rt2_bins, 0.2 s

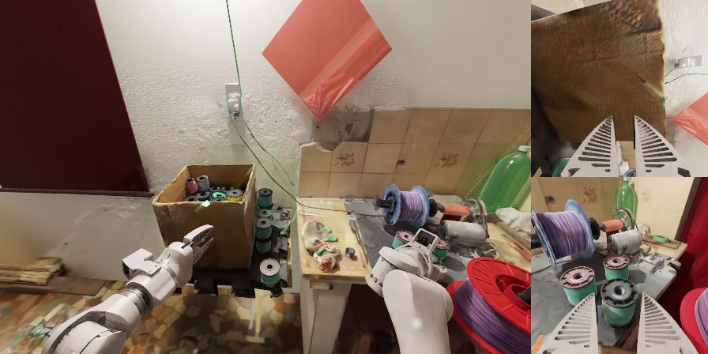R 349 -457 91, 52 -70 -49, -81 -59 0, 73. L 366 198 182, 93 -31 -18, 14 -14 98, 31. Base. Camera -118 27 614, 89 0 -45, 0 -100 0

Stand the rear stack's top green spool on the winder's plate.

0 123 135 146 128 128 128 97 128 128 128 128 128 128 188 128 128 128
